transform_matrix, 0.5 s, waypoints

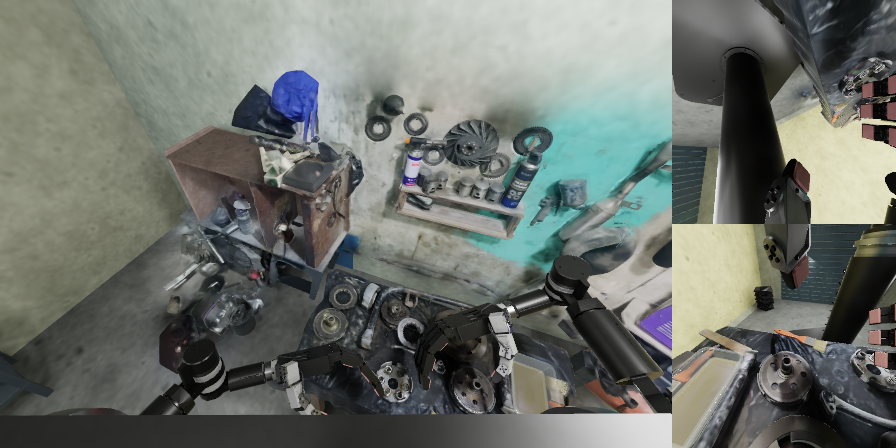R 315 -355 171, -85 48 20, 4 45 -89, 114, tips -36 85 167, 54 207 224, 52 234 200, 54 251 166. L 254 3 129, -62 -66 42, -26 68 69, 114, tips -31 -93 163, 43 -213 209, 37 -239 184, 35 -256 151. Base. Camera 108 -2 914, 71 0 -71, 0 -100 0
right matrix: 0.521 0.041 -0.853 0.315 0.752 0.451 0.481 -0.355 0.404 -0.892 0.204 0.171; gripper: 0.114; thumb: -0.036 0.085 0.167; index: 0.054 0.207 0.224; middle: 0.052 0.234 0.200; ring: 0.054 0.251 0.166
left matrix: 0.740 -0.257 -0.621 0.254 -0.321 0.677 -0.662 0.003 0.591 0.689 0.419 0.129; gripper: 0.114; thumb: -0.031 -0.093 0.163; index: 0.043 -0.213 0.209; middle: 0.037 -0.239 0.184; ring: 0.035 -0.256 0.151
base: 0.000 0.000 0.000

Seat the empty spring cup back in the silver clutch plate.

right matrix: 0.522 0.040 -0.852 0.319 0.752 0.450 0.482 -0.375 0.403 -0.892 0.205 0.181; thumb: -0.036 0.086 0.166; index: 0.054 0.206 0.224; middle: 0.051 0.234 0.200
left matrix: 0.740 -0.258 -0.622 0.254 -0.321 0.677 -0.662 0.003 0.592 0.689 0.418 0.129; gripper: 0.113; index: 0.044 -0.214 0.209; ring: 0.034 -0.256 0.151
